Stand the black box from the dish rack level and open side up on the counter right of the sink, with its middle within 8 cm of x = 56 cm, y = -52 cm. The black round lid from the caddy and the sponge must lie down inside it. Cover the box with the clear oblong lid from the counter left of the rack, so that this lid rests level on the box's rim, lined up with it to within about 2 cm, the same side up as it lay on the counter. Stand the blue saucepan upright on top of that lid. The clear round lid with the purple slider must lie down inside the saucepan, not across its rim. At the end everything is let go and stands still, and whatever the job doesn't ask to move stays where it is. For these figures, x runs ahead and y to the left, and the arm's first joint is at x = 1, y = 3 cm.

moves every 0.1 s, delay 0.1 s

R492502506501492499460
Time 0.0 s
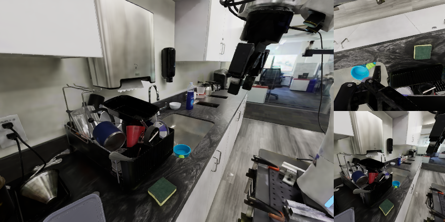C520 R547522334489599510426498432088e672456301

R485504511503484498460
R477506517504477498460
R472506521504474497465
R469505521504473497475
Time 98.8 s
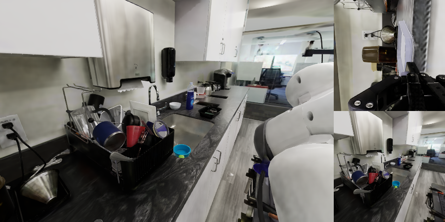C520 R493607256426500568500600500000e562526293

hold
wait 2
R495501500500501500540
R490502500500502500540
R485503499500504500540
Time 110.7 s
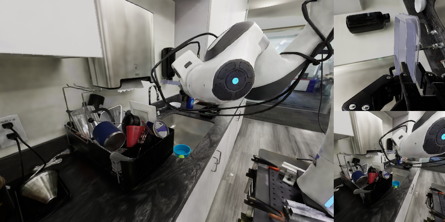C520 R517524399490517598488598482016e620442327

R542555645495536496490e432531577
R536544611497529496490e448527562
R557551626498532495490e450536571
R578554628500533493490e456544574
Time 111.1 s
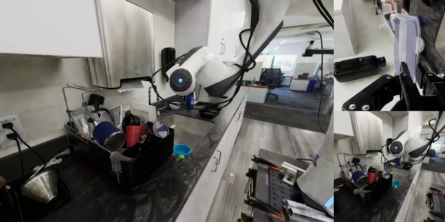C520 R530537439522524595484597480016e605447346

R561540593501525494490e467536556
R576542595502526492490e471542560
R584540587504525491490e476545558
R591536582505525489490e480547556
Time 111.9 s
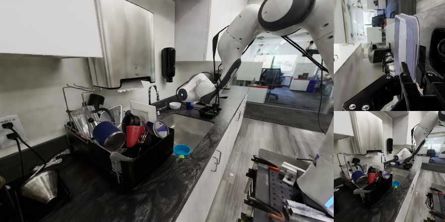C520 R582558494567515573489599489016e595466376

R490500496502502497490
R490499493
R494500492
R496502492
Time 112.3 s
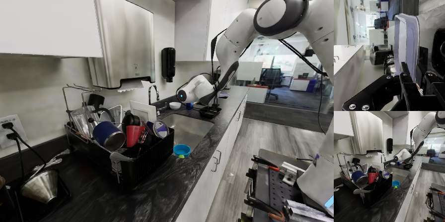C520 R582558496568513572491599490016e594469378

R497504493
R498504495
R499503497
R500501498
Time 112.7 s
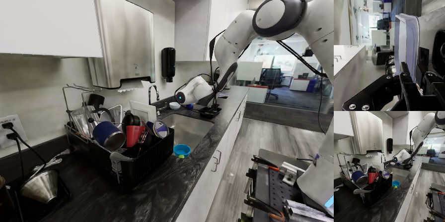C520 R581558494569511572493599491016e593470378

R501500499
hold
hold
hold
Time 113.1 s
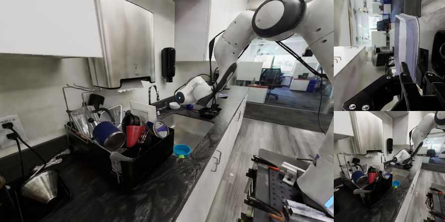C520 R581559494569512571492599491016e592470379

hold
R499514505501499499490
R496527511503498498490
R494540516505497497490
R494536517505496497490
R493538520506496496490
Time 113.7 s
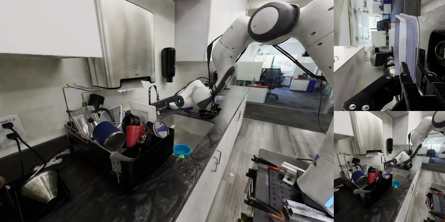C520 R580565495569511571493599492016e590474381

R492538522507495495490
R490539525508495495490
R491531521507496495490
R492532518507496496490
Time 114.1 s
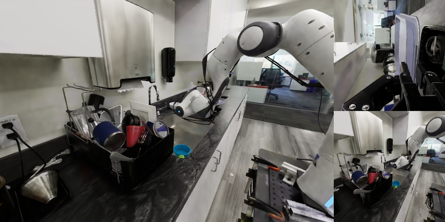C520 R580577499568506573497600494016e586485386

R491531515506496497490
R492529514505496498490
R493520512505497498490
R494516510504497498490
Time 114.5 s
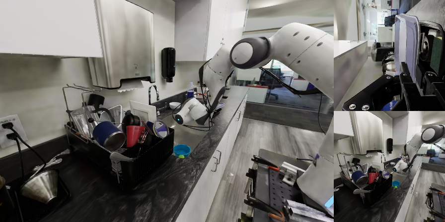C520 R579588501567503574499600497016e583495389

R494514509504497498490
R494513508504497499490
R495512507504497499490
R495507507504497499490
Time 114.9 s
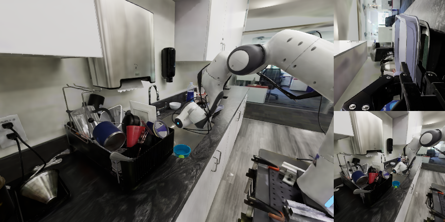C520 R578593502567503574499600497016e582500390

R496506506503496498490
R496505506503496498490
R496506506503496499490
R496507506503497499490
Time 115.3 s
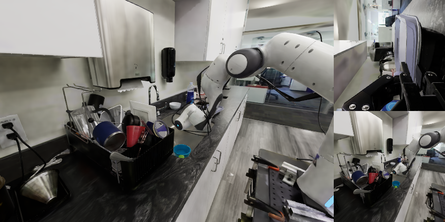C520 R578596502567502574499600497016e582503391

R495506507503497499490
R495504507503497499490
R496501506503497499490
R496500506503497499490
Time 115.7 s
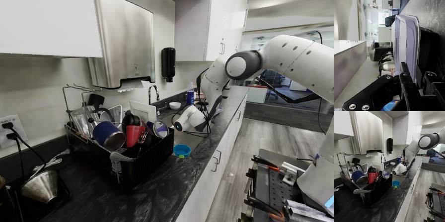C520 R578598502567502574499600498016e581505391

R496499505503496499490
R497499504502497499490
R498500503502497499490
R498500502
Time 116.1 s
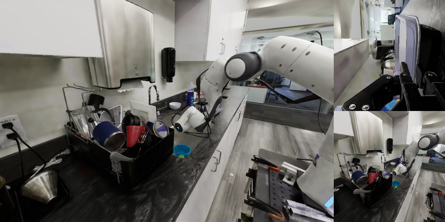C520 R578598503566500575500600500016e581506391

hold
hold
hold
hold
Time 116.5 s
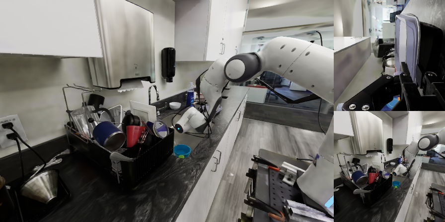C520 R577598503565499576501600501016e581506391

hold
R501500500499500501524
R500500500499500501524
R501501500499500501524
R501501500499500501515
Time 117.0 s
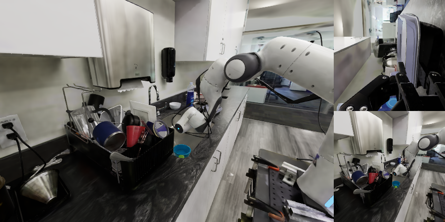C520 R577598503565499576501600501029e581506391

R501501500499500501506
hold
hold
hold
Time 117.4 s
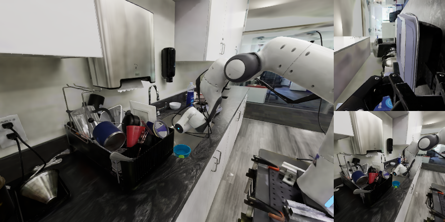C520 R577598503565499576500600501040e581506391

hold
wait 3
R494500491
R487500483
R484493479
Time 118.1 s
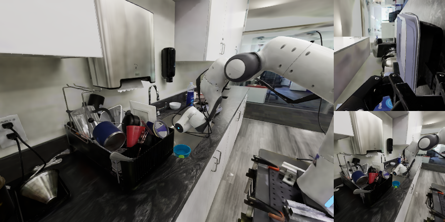C520 R577598504565500576500600501040e581506391

R484484477
R494477485
R504473494500503498500
R513479501500503498500
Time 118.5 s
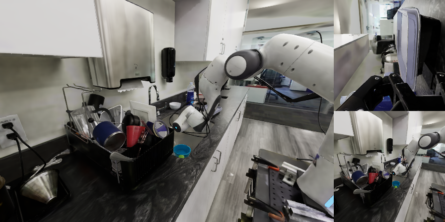C520 R571595501563501578498600500040e580504389

R516487504500503497500
R516494505499503497500
R512498503499502496500
R509499503499501496500
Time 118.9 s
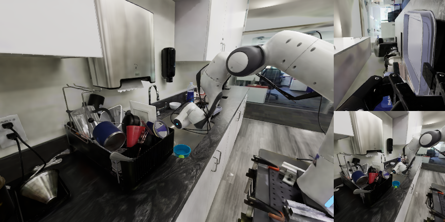C520 R575591503565501576497600502040e581501389

R506499504499500496500
R506499505498500497500
R506500507498500497500
R505500507498499497500
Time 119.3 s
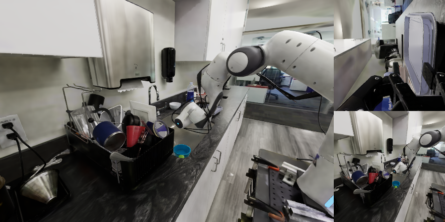C520 R577591504566500575498600502040e582501390

R503500505498499497500
R500499504498499497500
R499499502499499497500
R498499502499499497500
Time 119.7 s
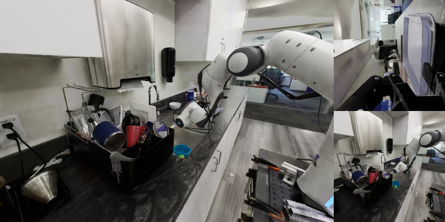C520 R579591505566501575498600501040e582501391

R498499502499499497500
R498499501499499497500
hold
hold
hold
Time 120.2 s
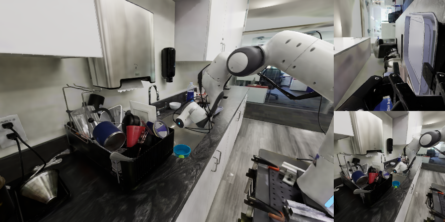C520 R578591505565500576500600500040e582501391

hold
hold
R490496489497500501500
R481492478494499503500
R476490472492499505500
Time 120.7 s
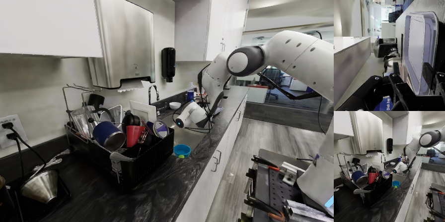C520 R577591505565500576500600499040e582500390

R477491466486499509500
R480494465481499512500
R485496466477499514500
R488498467476499515500
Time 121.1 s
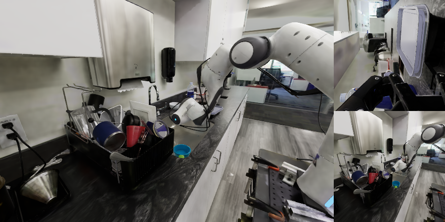C520 R568590498561513578494599488040e583493387

R491499468475499515500
R491500468475499515500
R490501467475498515500
R488502467475498515500
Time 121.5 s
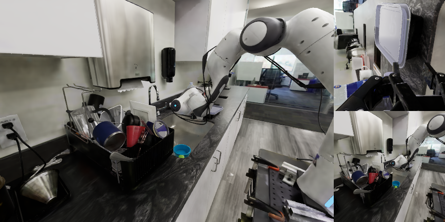C520 R563591492556539573482592465040e589481386

R487503466475498515500
R486503466475498515500
R486505466476498515500
R485506467476498515500
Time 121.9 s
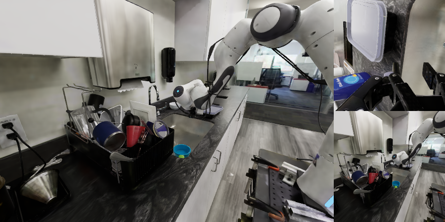C520 R557593484546563563471577443040e597474385

R484509467476498515500
R483510467476498515500
R482513467476498514500
R481514466476498514500
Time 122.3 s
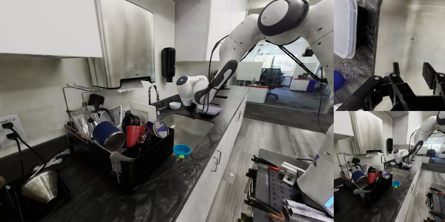C520 R552596477534582547464557426040e603470386

R480517466476498515500
R478521466476498515500
R476525467476498515500
R474529468476498515500
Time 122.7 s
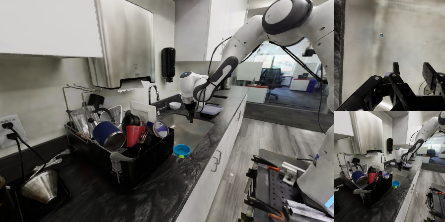C520 R546601468521594528461534414040e608471389

R480522477482499512500
R479520481483499512500
R479517484484500511500
R477515484484500511500
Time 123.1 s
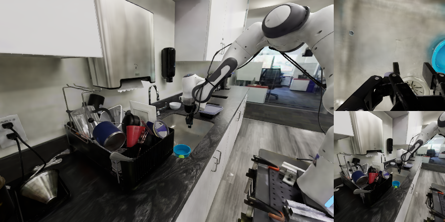C520 R542608460510599511462514409040e612475394

R481511490488500509500
R483510491489501508500
R484508492490501507500
R484507492490501506500
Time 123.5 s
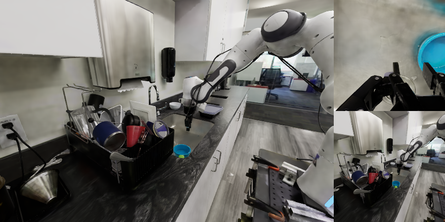C520 R539612456503600501463502407040e615479397

R485506493491501506500
R487505493491501505500
R488505493491501505500
R489504493491501505500
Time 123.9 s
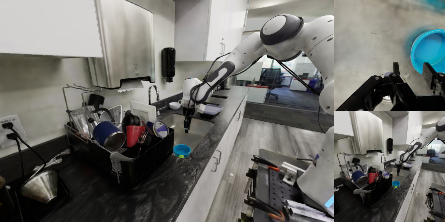C520 R536614454499600495464495407040e616482400

R490503494491502504500
R492501496493502503500
R493499498494502502500
R494497498495502501500
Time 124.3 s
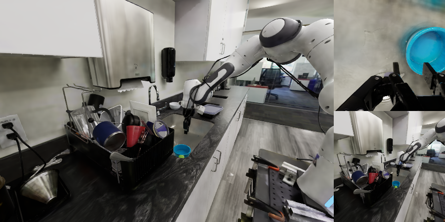C520 R535616453496599491465490407040e617484401

R495496498495502500500
R495496498496502500500
R496496498496502500500
R496497498496502500500
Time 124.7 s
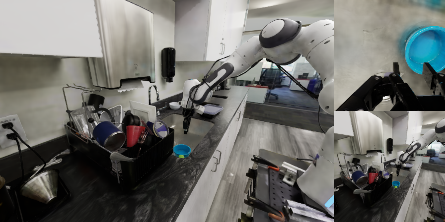C520 R534616452496599490464489407040e618484401

R498499499
hold
hold
hold
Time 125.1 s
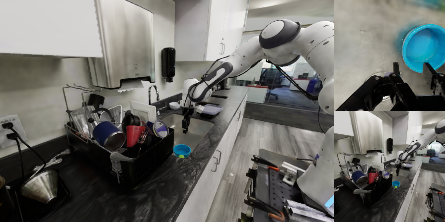C520 R533615452495599487463486408040e618485402

hold
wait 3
R498513497
R496528494
R495542492
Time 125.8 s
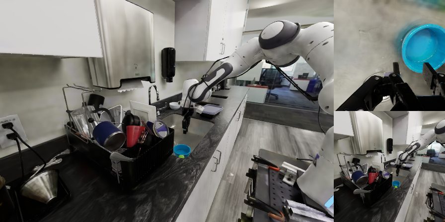C520 R533616451495599486463485408040e618487403

R493551493
R493548498504500501500
R493544502504501501500
R494537505505501500500
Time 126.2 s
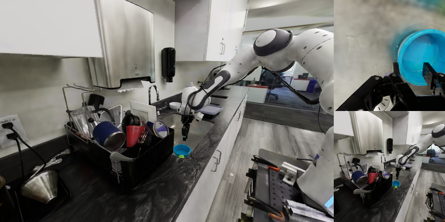C520 R532628447495598483464482408040e615493405

R495531507505502500500
R495527507505502500500
R495521507505502500500
R496519507505502500500
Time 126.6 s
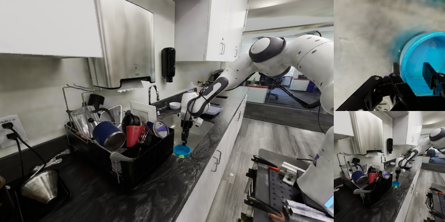C520 R532636446495598482465482408040e614499406

R496517507505502500500
R496516506505502500500
R496516506505502499500
R497515506505502499500
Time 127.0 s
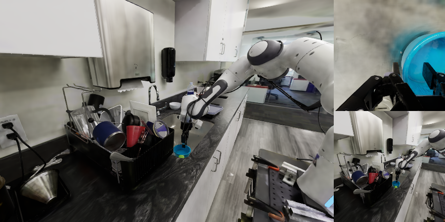C520 R531640446495598482465482408040e613501407

R497515506505502499500
R497512506505502500500
R497509507505502500500
R497507507505502500500
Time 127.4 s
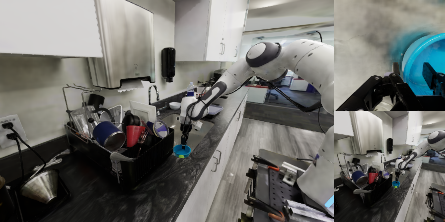C520 R531642445495598482465482408040e612503407

R498506507505502500500
R498506507505502500500
R498506507505502500500
R498505505504501499500
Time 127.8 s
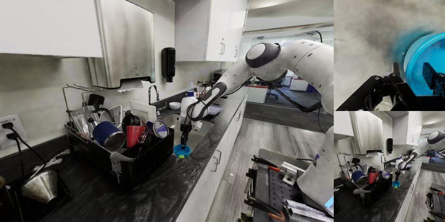C520 R531643446495599484464483408040e612504407

R499503502
hold
hold
R501499501
